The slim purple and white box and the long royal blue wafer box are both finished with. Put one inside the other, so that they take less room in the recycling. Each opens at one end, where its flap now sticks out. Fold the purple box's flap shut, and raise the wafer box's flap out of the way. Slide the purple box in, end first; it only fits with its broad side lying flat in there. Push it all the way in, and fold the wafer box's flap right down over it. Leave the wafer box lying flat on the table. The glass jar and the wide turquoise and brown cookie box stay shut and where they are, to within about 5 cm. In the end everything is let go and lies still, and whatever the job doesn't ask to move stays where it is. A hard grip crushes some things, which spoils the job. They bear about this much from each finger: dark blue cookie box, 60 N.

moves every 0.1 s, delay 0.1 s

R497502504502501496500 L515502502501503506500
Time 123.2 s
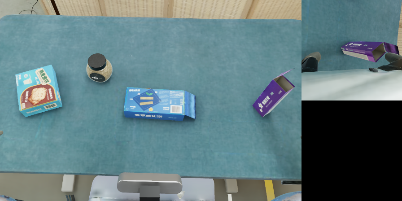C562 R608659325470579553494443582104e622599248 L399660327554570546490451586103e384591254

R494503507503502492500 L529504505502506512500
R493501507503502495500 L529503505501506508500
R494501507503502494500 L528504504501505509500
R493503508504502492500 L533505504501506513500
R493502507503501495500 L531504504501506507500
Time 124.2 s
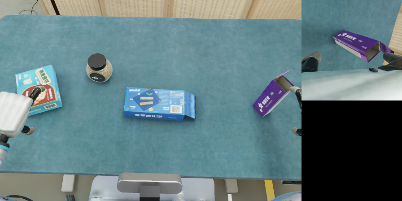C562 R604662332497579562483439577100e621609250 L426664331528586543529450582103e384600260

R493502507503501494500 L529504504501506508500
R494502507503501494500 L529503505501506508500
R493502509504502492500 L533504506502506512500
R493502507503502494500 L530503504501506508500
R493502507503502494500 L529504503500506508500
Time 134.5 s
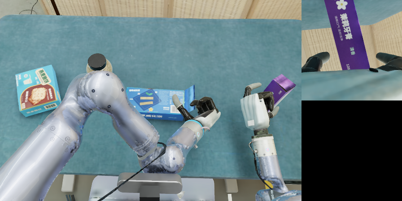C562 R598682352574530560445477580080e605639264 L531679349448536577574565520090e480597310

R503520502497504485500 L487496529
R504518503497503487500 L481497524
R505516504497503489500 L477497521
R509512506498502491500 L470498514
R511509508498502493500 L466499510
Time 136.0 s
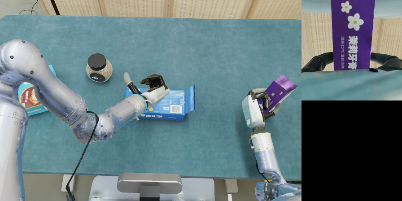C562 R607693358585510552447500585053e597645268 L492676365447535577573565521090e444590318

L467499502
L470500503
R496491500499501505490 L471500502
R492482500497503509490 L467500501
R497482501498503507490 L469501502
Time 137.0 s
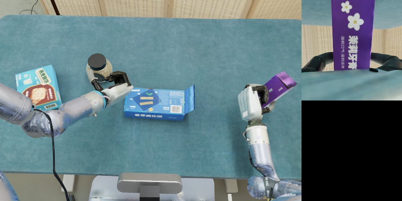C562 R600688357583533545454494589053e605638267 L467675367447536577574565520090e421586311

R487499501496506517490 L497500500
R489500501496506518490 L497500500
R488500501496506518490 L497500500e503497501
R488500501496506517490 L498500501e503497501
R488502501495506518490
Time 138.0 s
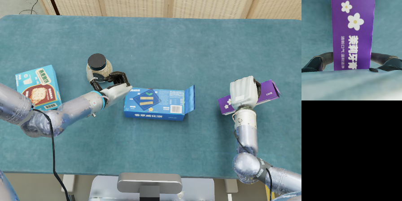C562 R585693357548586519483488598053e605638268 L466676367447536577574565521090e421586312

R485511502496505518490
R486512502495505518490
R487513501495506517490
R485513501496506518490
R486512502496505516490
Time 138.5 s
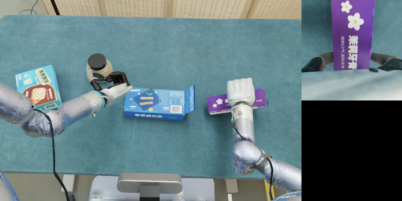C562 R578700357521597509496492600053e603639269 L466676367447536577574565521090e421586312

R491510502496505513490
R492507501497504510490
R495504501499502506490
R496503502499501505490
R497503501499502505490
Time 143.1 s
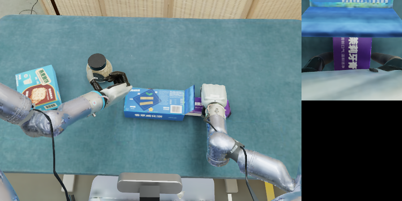C562 R552710358487599500505501600063e594643278 L466676367447536577574565521090e421586312

R509486496497501506524
R519480493494502511524
R523478490492503516516
R527484490491503517509
R525491489491503517500
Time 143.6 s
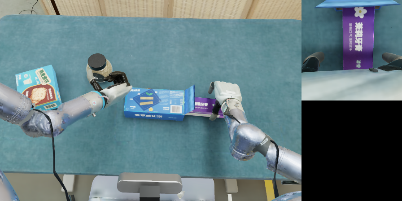C562 R560702354466594491507512599096e606632274 L466676367447536577574565521090e421586312

R524493488491503517500
R524493489492502518500e525460486
R525493490492502518500e521458490
R526494488491502516500
R523493489491503517500
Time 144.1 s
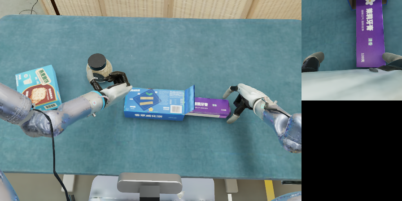C562 R571699349441578481505527596096e617615268 L466676367447536577574565521090e421586312

R523492489491503518500
R521493490492502517500
R520495492493501516500
R510509494496500511500
R502523496498499505500
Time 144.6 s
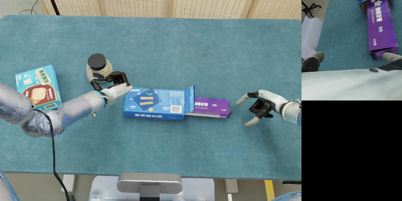C562 R583697344420555475500541591096e618600274 L466676367447536577574565521089e421586312

R483523498499499503500
R474517501
R465507503
R465503501
R472499501
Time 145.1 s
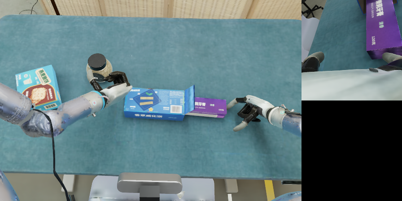C562 R573705344419553473498542591096e616609276 L466676367447536577574565521089e421586312

R473500502
R469501502
R471499501
R473499501
R470501502
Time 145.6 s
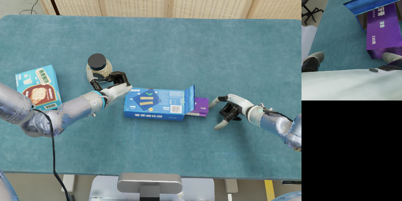C562 R558705345419552474498542591097e615616274 L466676367447536577574565521089e421586312

R471500501e493512505
R472499501e492511508
R470501501
R471499501
R477499501
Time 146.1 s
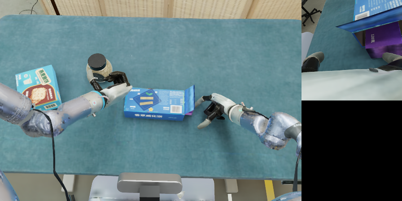C562 R542705346419552473497542591097e611624276 L466676367447536577574565521089e421586312

R480500502
R475499501
R476499501
R486499500
R494499500
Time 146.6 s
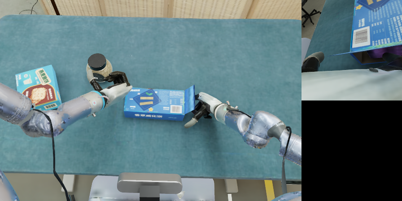C562 R533706346419552474498542591097e608628278 L466676367447536577574565521089e421586312

R514498499
R529497498
R535498497
R531491495
R529483494
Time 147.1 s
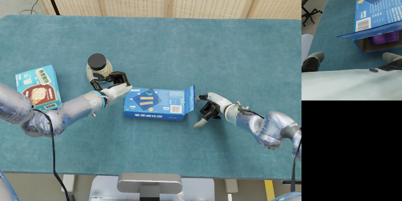C562 R545704345419552474498542591097e612620276 L466676367447536577574565521089e421586312

R519470493
R508460492
R500453492e509454500
R501453493e506450501
R500473495
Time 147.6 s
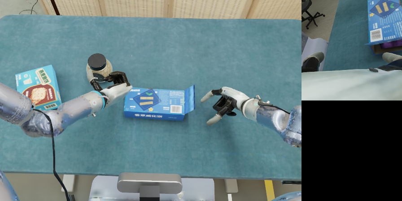C562 R549686341418551474498542591097e618605274 L466676367447536577574565521089e421586312

R501492499
hold
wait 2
R485501500
R470501500
R460499500
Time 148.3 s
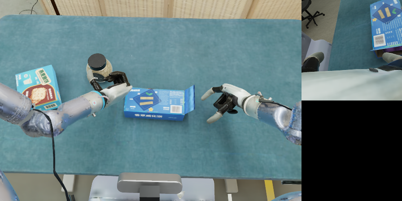C562 R544682341419552474498543590097e617602275 L466676367447536577574565521089e421586312

R477499501
R495513501
R506527501
R515531498
R522526498
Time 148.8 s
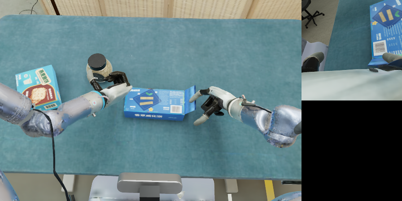C562 R540688341419552474498542591097e615610277 L466676367447536577574565521089e421586312

R518518499
R509521500
R504528501
R496530503
R484524506
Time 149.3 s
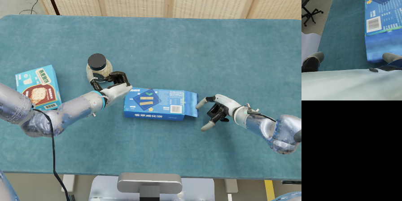C562 R547701341419552474498542591097e615617274 L466676367447536577574565521089e421586312

R478512505
R481504503
R483500504e492504511
R481500503e492504512
R489501501
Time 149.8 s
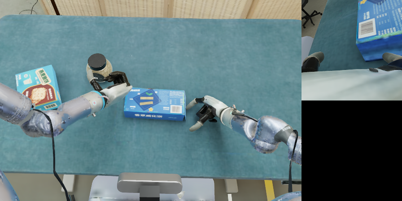C562 R538706344418552474498542591097e610625277 L466676367447536577574565521089e421586312

R495500499
R508497498
R518494498
R526493499
R526493499
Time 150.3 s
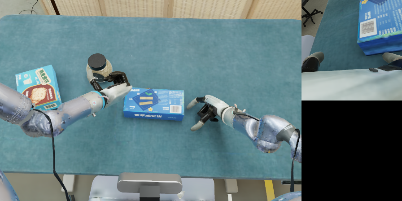C562 R541705343419552474497542591097e611622278 L466676367447536577574565521089e421586312

R521486499
R517478499
R514474499
R515474499
R512462499
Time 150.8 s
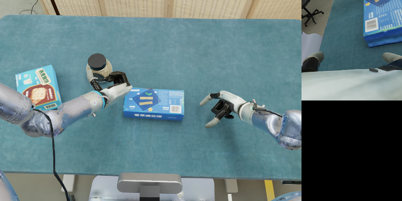C562 R551695343419552474498542591097e616609275 L466676367447536577574565521089e421586312

R509449499
R505467501
R502490501
hold
hold
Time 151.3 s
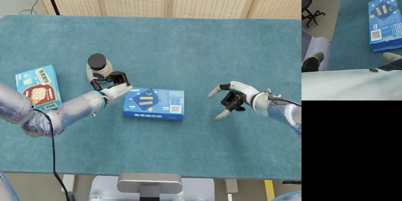C562 R554681343419552474498542591097e618593275 L466676367447536577574565521089e421586312

hold
hold
hold
hold
hold
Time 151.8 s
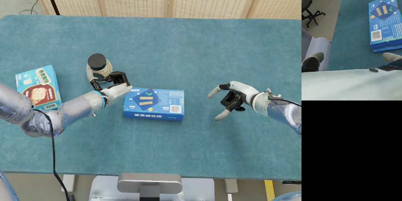C562 R554681343419552474498542591097e618593275 L466676367447536577574565521089e421586312

hold
hold
hold
hold
hold
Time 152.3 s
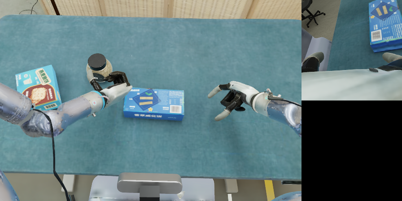C562 R554681343419552474498542591097e618593275 L466676367447536577574565521089e421586312

hold
hold
hold
hold
hold
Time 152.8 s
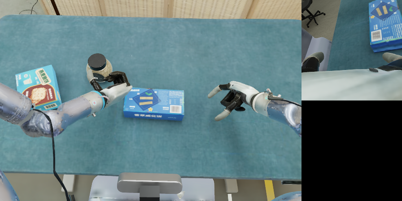C562 R554681343419552474498542591097e618593275 L466676367447536577574565521089e421586312

done
